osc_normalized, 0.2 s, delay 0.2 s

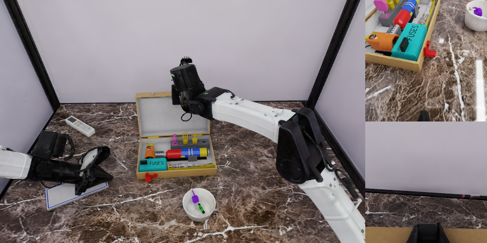R 556 -9 201, 94 6 -35, 6 -100 0, 18. L 289 228 53, 26 -78 -57, -95 -32 0, 0. Camera -169 -1 663, 76 0 -65, 0 -100 -1

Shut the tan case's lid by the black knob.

[-0.106, -0.004, 0.026, -0.003, 0.054, 0.003, 0.75, 0.000, 0.000, 0.000, 0.000, 0.000, 0.000, 1.00]
